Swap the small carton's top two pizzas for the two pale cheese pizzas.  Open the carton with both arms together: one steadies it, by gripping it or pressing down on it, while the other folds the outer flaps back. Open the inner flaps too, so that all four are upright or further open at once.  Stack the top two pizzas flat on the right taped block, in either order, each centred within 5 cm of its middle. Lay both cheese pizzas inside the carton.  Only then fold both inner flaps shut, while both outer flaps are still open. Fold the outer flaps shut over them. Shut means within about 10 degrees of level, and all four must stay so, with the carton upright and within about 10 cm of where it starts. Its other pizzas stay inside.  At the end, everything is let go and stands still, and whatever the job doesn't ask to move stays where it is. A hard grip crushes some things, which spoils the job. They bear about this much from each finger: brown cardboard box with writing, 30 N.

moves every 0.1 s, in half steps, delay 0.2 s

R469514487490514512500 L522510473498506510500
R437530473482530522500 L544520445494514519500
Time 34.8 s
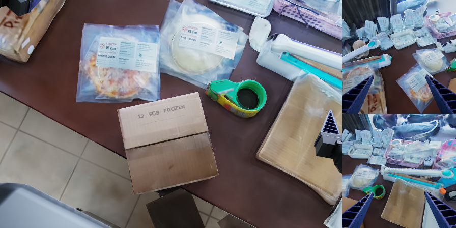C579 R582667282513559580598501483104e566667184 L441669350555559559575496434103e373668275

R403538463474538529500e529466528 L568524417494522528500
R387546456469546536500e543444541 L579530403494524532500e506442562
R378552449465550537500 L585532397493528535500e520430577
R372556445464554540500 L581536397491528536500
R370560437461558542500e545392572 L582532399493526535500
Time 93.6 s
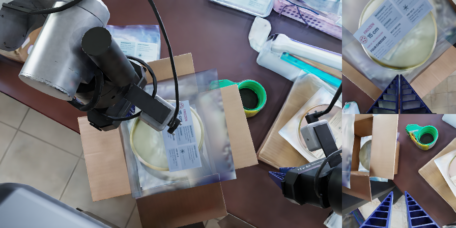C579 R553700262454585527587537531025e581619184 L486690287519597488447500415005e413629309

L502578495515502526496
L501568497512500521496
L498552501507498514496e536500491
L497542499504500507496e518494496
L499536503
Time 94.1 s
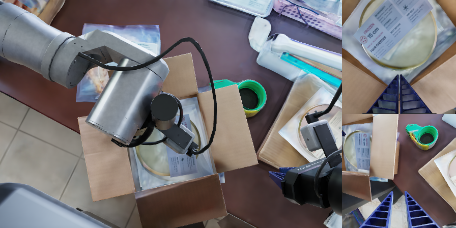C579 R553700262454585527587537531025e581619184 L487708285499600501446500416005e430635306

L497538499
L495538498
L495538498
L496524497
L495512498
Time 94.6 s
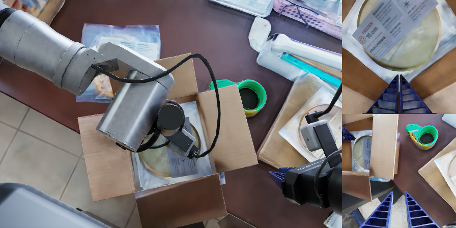C579 R553700262454585527587537531025e581619184 L487717286498600502446501416005e432636306

L495506498
L496504497
L496504497
L496504497
L496504497
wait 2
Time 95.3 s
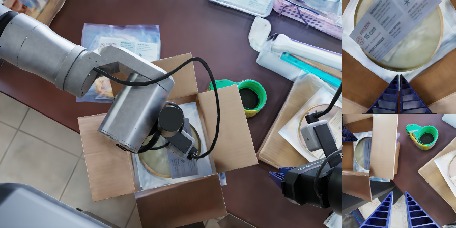C579 R553700262454585527587537531025e581619184 L487719286498600502446501416005e432637305

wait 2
L502478499500500500514
L504456498500500500512
L512418501499500498508
L512394501
L492406506496492487500
L466428508489484479500
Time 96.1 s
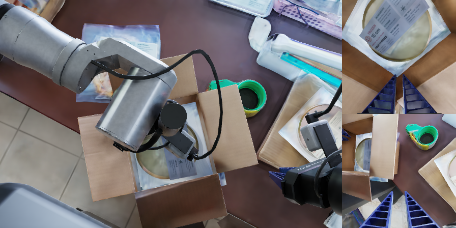C579 R553700262454585527587537531025e581619184 L487708284496600501446498416014e429633306

L418464514475472468500e313480515
L390486517464464455500e240488480
L368498523462458454500
L371496519463458453500
L396498520474466466500
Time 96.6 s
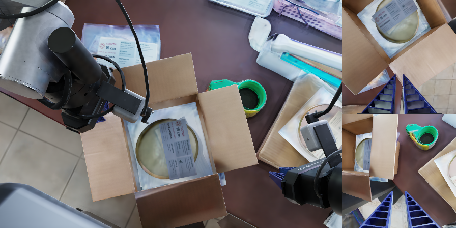C579 R553700262454585527587537531025e581619184 L469696288525595482465492407014e394624305

L424502518481474480500
L465500511490486489500
L486502512499494498500
L502496504
L501496506
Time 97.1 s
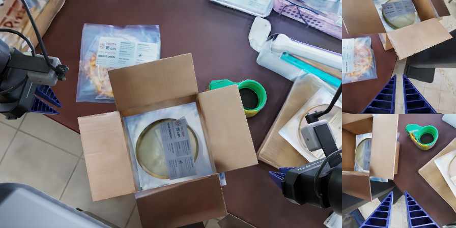C579 R553700262454585527587537531025e581619184 L450696290551582473482480404014e362611284

L501498506
L501498506
L502498504
hold
hold
hold
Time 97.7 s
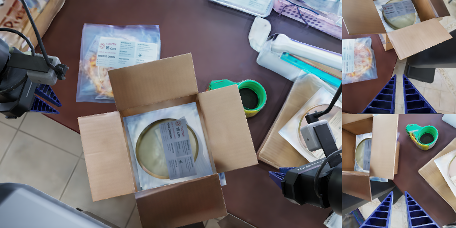C579 R553700262454585527587537531025e581620184 L450696291551582473482480404014e362611284

hold
R495526503500500500475 L500500500500500500485
R488554508500500500475 L500500500500500500485
R474564511498500501488 L509522496
R468558516 L518544491
R462554519 L530552479
R462554519 L534552474
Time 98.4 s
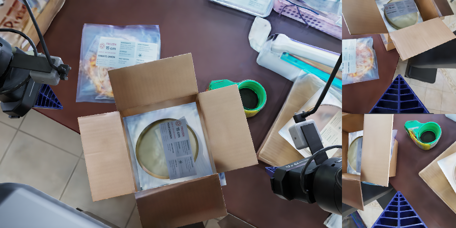C579 R550710264455585527588537531000e581625187 L451698291551582475482481403000e362613285

R470538515 L538550472
R476522514 L539548474
R489478510 L526522480
R497440504 L512496488
R499418503 L509458496
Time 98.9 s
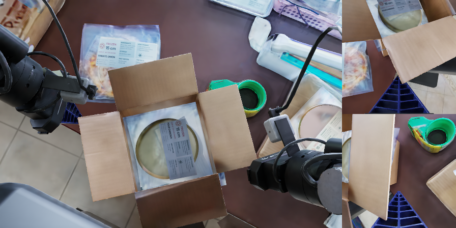C579 R542718268454585526587538531000e581632192 L460710286551582474482481404000e367625291

R492416502e502468486 L511430499
R470418497e500472487 L536422509
R447420493 L557428512
R421442490 L584450512
R406464491 L595472511e579554550
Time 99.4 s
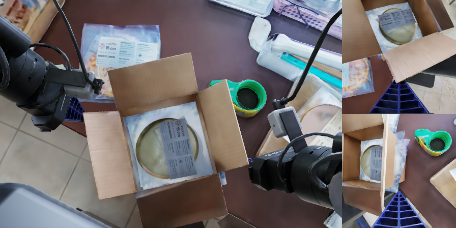C579 R538699267454585527588538530000e582625190 L465698286551582474483480404000e370623294

R401500489 L591508508e584564543
R404528487 L586532511
R428546485 L559550506
R452552488 L536552505
R475544495 L521542501
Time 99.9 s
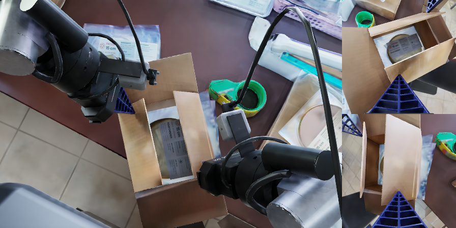C579 R517697265455585527588537531000e582626194 L487697289552582474482481404000e388634304

R484532499 L514532497
R495516503 L505518497
R497506499e499514498 L500510496
Re498510496 L498504496
L498504496
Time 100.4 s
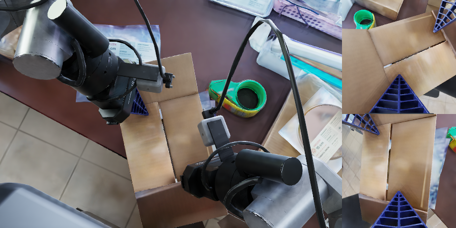C579 R512705264454585527587537531000e581632197 L492704290551582474482481404000e394640304

L498504496
L498504496
hold
hold
hold
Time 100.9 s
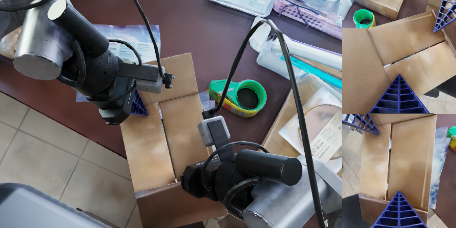C579 R512705264454585527587537531000e581631195 L492704289551582474482480404000e393640304

hold
R513480487
R527458473
R556470446
R578490419
R591504404 L496464504
R591508404 L489428510
R570526425 L483414529
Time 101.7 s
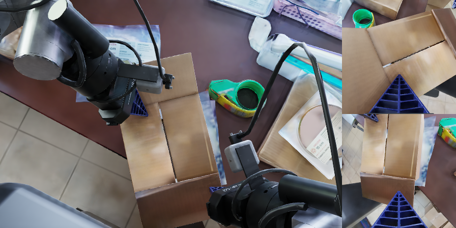C579 R524699251453584527587538533000e580616181 L491704289551582473482479404000e393639304

R550542448497504499500 L474426533
R513560478 L444462559
R495576498 L420492582
R472570512 L409510590
R468560516 L413510586e454502474
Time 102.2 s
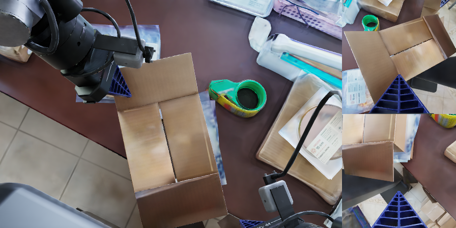C579 R536709238454585527587537532000e576605172 L482689298551581473480480404000e386631303

R462554519 L442520558e473514482
R462554519 L471530532
R473524513e501552506 L504542504
R483496506e499520498 L527552491
R493458504 L538554477
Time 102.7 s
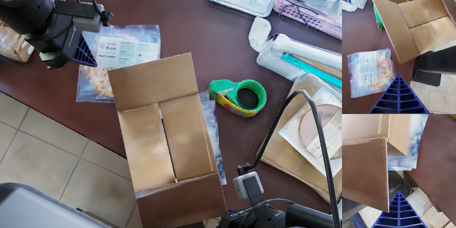C579 R528724243454585527587537532000e580623176 L468695312551582474482480404000e378632299

R496430500 L539552479
R500418504 L531536482
R500420504 L522520487
R498418514 L513470491
R495414527 L507426492
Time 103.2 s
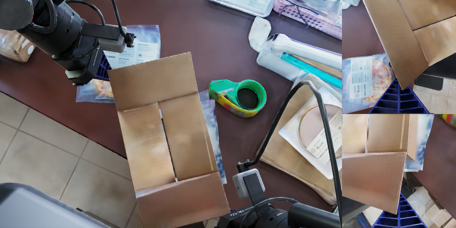C579 R526710243454584527587538531000e579617175 L476707308551582473482480404000e383639300

R488426557 L513416469
R480440581 L521432438e496482502
R472478597 L527472415e505506502
R468512597 L533506410
R473542571 L524540419
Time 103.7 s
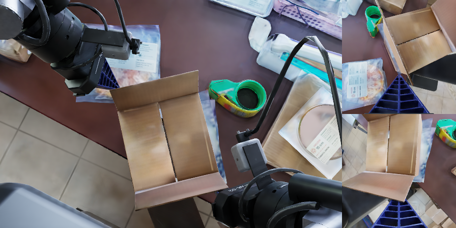C579 R523693255454585526587538531000e580618182 L480693298551582474483480404000e383635301

R484554553e490572556 L514554439
R493548530e489554532 L508548462
R495534518 L509534478
R499518507 L505516493
R500506500 L502504499
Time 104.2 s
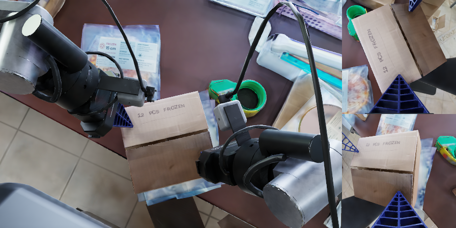C579 R518703271454584527587537532000e580636198 L485702283551582474482480404000e386641301

hold
hold
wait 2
R507472487498500501540 L493470513500500500540
R515442477498500501540 L487440522500500500540
R554420469504500498539 L449420541504498498539
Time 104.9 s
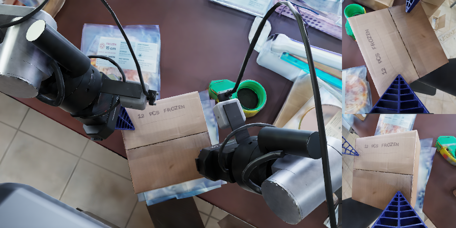C579 R518703271453584526587538531006e580636197 L485703282551582473482479404005e386641301

R585418460504500498520 L413418545504498498519
R582438468501502497507 L419438538503498501507
R563456478 L440458528
R532478488 L469480513
R513494498 L490496507e493502495
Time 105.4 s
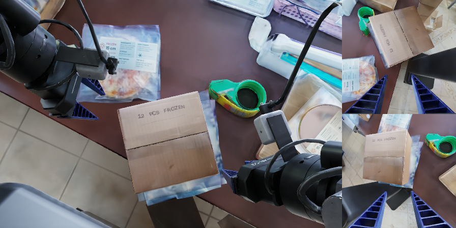C579 R533686262453584527587538532050e581621185 L470685290552581473482480404049e374627297

Le500510500
hold
hold
hold
hold
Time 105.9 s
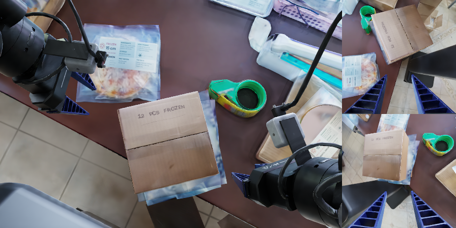C579 R535684261454585527587538531050e581618183 L468684292551582474482480404049e371626295

hold
hold
hold
hold
hold
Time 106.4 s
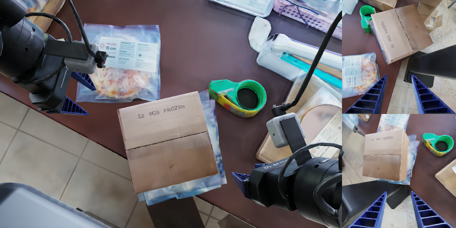C579 R535684261454585527587538532050e581618183 L468684291551582474482480404049e371626295

hold
hold
hold
hold
hold
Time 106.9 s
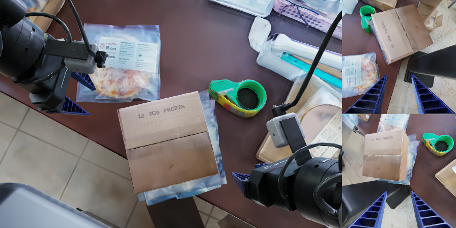C579 R535684261454585527587538532050e581618183 L468684292551582474482480404049e371626295

done
